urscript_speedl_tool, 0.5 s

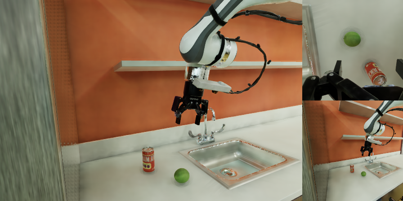R 134 186 622, -18 98 -2, -90 -17 -40, 84. Camera 434, -1 14 99, 100 4 0

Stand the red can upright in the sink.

speedl(in_tool([-0.179, 0.107, 0.122, 0.21, -0.41, -0.01]), a=5)
rq_move(0)
